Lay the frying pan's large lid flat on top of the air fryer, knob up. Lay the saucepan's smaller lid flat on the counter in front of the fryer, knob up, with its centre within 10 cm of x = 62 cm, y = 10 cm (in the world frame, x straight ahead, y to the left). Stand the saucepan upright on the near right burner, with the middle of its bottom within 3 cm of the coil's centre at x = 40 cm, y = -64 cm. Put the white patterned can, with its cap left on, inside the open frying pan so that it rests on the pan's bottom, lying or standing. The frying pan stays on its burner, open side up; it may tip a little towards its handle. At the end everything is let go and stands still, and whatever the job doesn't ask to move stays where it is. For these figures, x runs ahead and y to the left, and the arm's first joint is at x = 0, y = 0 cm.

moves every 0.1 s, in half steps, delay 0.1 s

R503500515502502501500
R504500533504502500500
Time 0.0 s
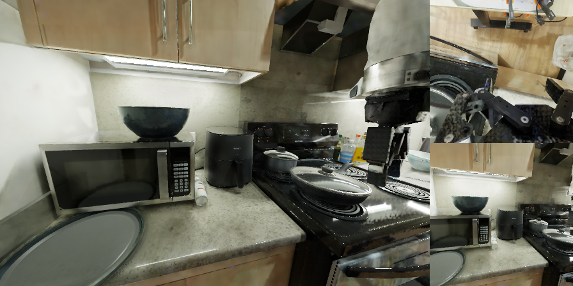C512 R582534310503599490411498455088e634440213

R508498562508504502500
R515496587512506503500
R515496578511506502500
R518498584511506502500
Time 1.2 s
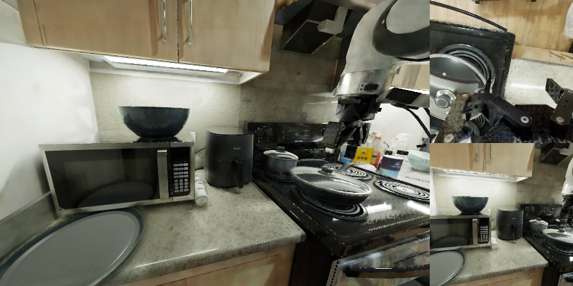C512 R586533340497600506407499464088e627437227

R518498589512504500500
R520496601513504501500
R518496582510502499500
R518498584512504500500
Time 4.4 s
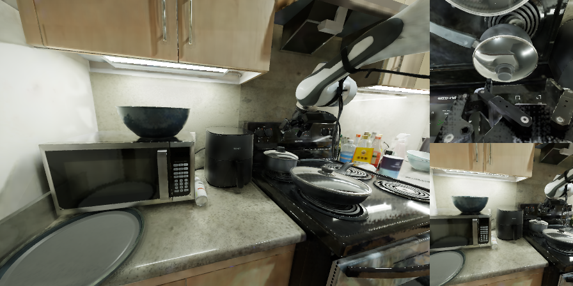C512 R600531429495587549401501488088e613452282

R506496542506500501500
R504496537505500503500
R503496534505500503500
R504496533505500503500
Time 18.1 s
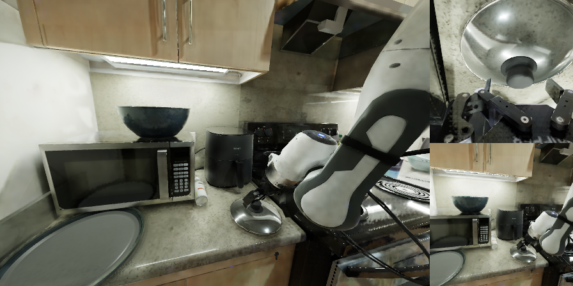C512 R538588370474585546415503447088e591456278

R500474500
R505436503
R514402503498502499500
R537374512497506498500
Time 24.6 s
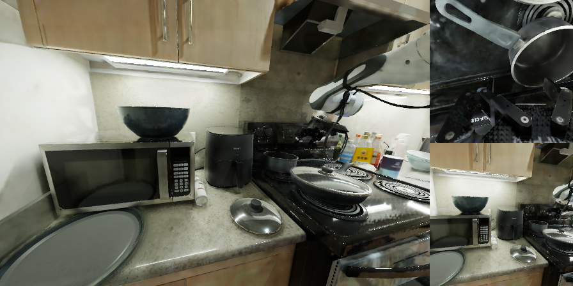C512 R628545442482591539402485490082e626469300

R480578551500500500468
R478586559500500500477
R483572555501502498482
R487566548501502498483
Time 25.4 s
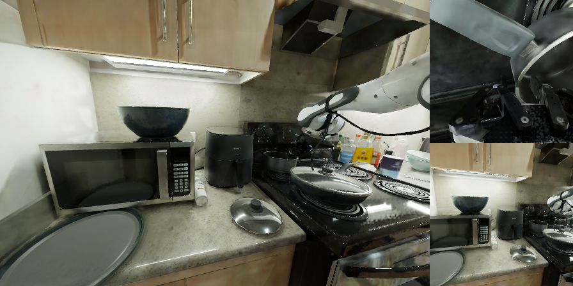C512 R623566452482591536402485489044e625486311

R502512513
R501502510504502498460
R500500507504502498460
R501500505504502498460
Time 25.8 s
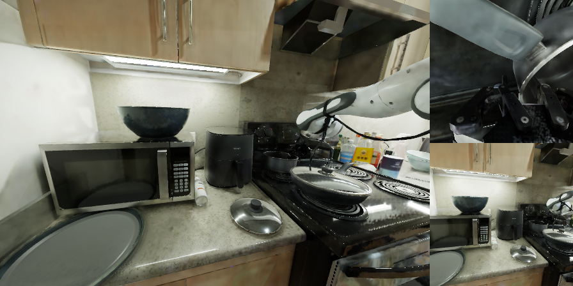C512 R623569453482591536402485489036e625490312

R501500503504502498468
R501500503504502498477
R502500501504502498487
R502498501504502498493
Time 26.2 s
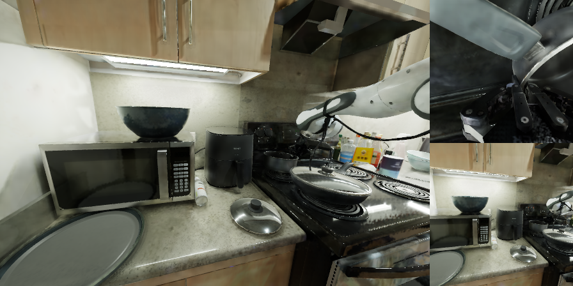C512 R623569453482591536402485489007e625490312

R503496499504502498494
R507488495502502497494
R512482491500502496494
R525472484498502492494
R535460479496502491494
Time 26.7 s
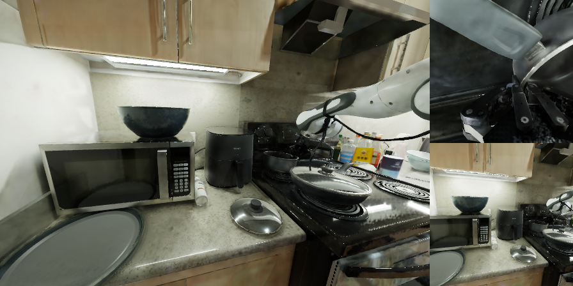C512 R623569453482591536402485489006e626490312

R559452481498504492494
R575446485500504496494
R587438490503502499494
R594432494503500502494
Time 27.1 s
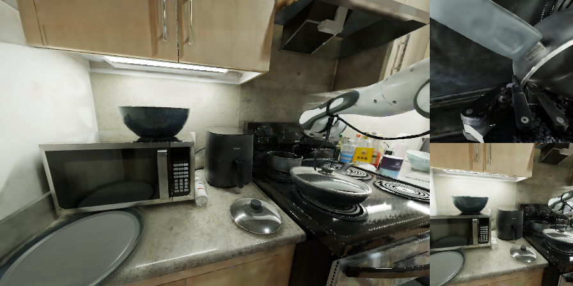C512 R631568452485592536401488490006e627489311

R565438496
R564422497505498503494
R562408496506498506494
R572390495506498506494
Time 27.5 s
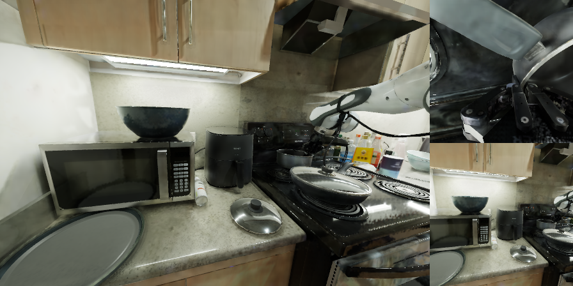C512 R644563451486592536401489491006e633488311

R583376492506498506494
R586372491503498506494
R581376491503498506494
R559398497506498506494
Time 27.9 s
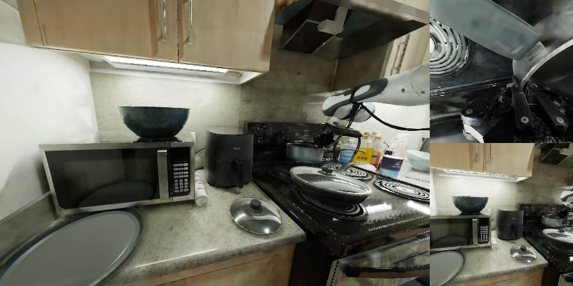C512 R658550449486593535401489491006e638488309

R540422507508498507494
R516452512506498506494
R501470514506498506494
R493478517507498504494e504514505
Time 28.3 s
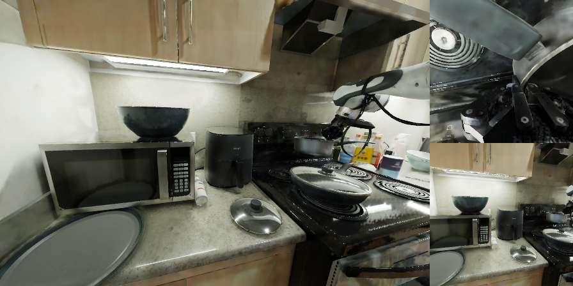C512 R666541447485593535401488491006e642489309

R492476514507498504494
R496472511507500504494
R497468510507500504494
R498472508507500504494
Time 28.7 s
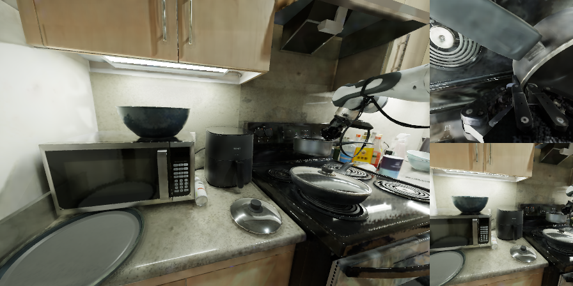C512 R665541448485592536401488490006e642491310

R498482503
R500492500
hold
hold
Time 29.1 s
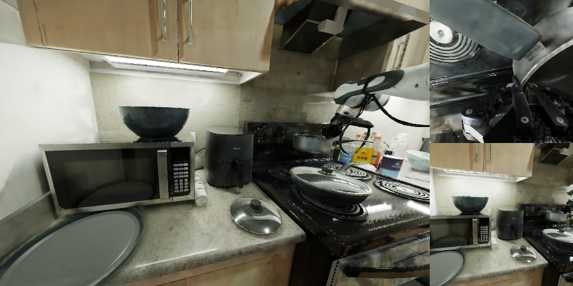C512 R665539449484591538401486490006e643491310

hold
hold
hold
hold
R498502496
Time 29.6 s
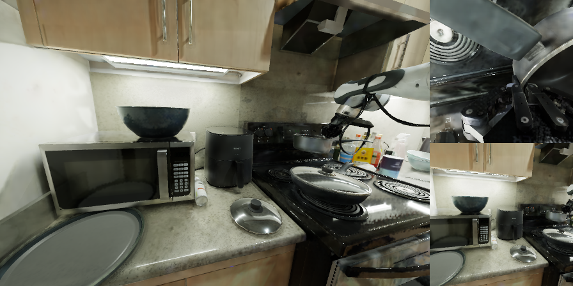C512 R665538450483591538401486490006e643491310

R498502496
hold
hold
hold
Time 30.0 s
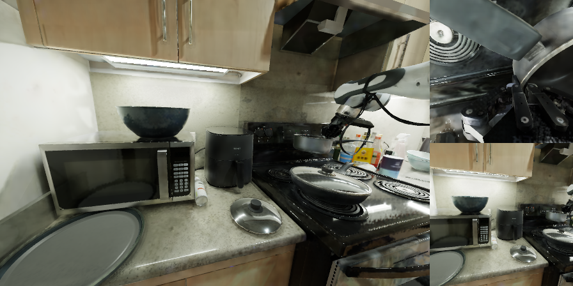C512 R665539449483591538401486490007e642489309

hold
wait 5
R512500495
R522498490500504500494
R548498472500508500494
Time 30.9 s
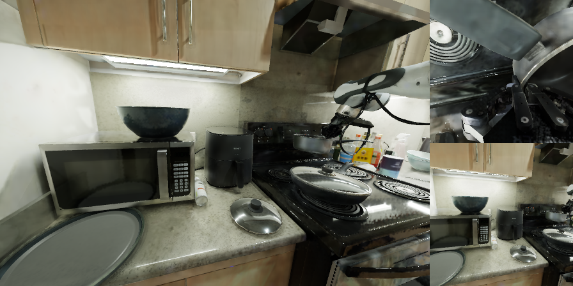C512 R665539449483591538401486490007e643488309

R569496456498510499494
R567496451498510499494
R571494444498510499494
R569494440498510499494
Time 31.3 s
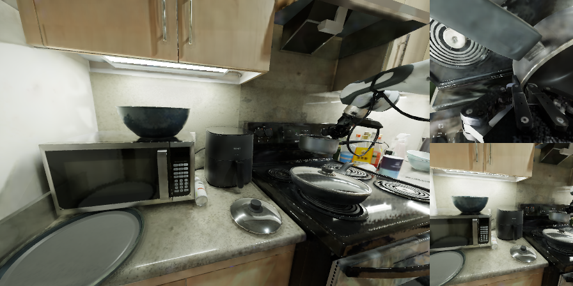C512 R674538446486591540401487495007e644483306

R572496435498512499494
R576498433499512502494
R576498433499512502494
R576498433500512500494
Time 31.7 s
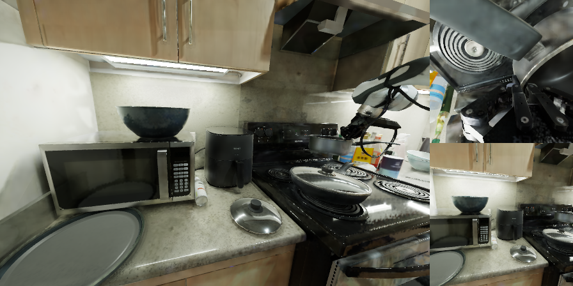C512 R686538438489591541401487501007e646476301

R549496450500508500494
R547496451500508500494
R548496452500508500494
R561496445501510498494
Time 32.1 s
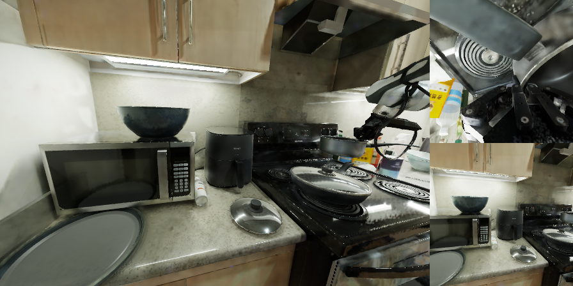C512 R696538430491591541401487507007e648471296

R547496458501506498494
R551494455500508500494
R555494453500508500494
R564494449503510499494
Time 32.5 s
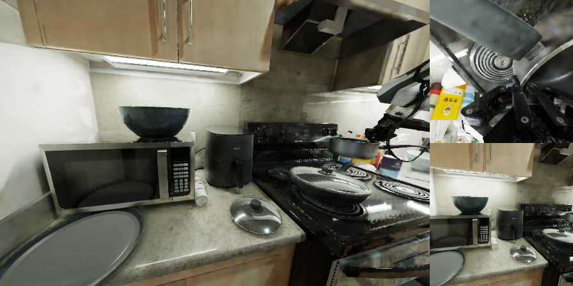C512 R705538423494591541402488512007e650467293

R548494461503508499494
R550496457501508498494
R552496454501508498494
R561496450501510498494
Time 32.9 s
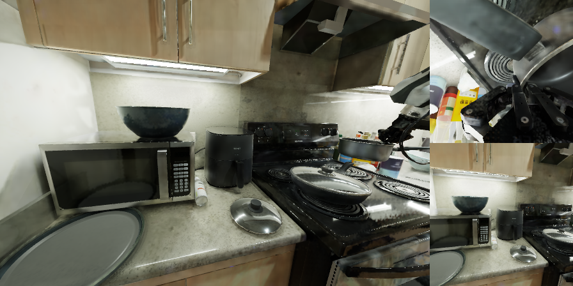C512 R714539416496591542402488518007e652464290

R545494461503506499494
R550494457503506499494
R551494455503508499494
R560496447501510498494
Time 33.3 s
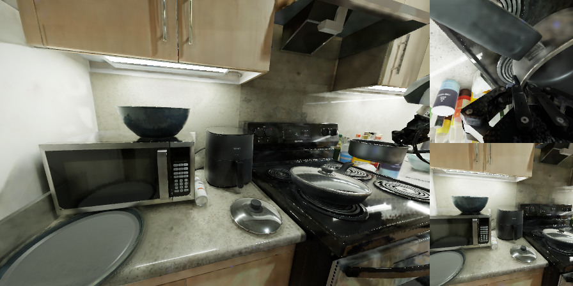C512 R723539409499590543403488523007e653462287

R543496460501506498494
R546496460501506498494
R550498457503508499494
R558498450503508499494
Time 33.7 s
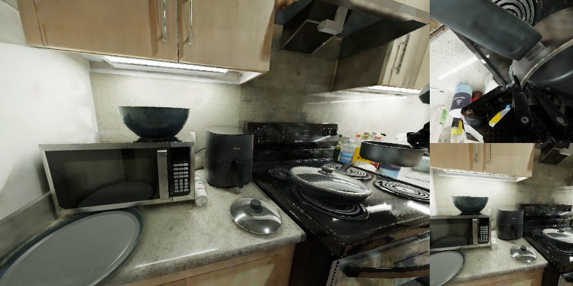C512 R732540401501590543405488528007e655461284

R544496463503506499494
R544508463501506498494
R546520464501506498494
R550532462501508498494
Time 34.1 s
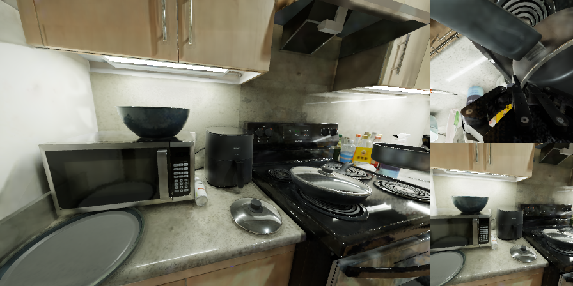C512 R740542394503590543406488533007e656460282

R541552468
R532570481
R521582496
R514564508
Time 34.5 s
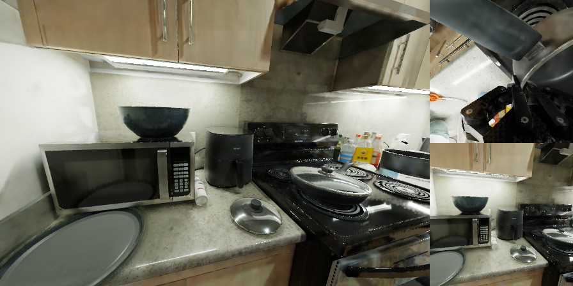C512 R745550386505590542408488536007e658460281

R509558517
R506548522
R506542522
R506538522
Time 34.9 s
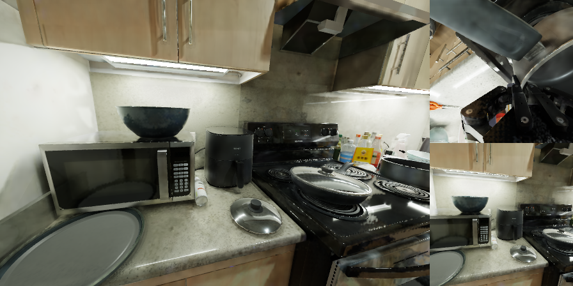C512 R746560385505591542408489537007e660463283

R509534521
R509522521
R509518521
R509516521
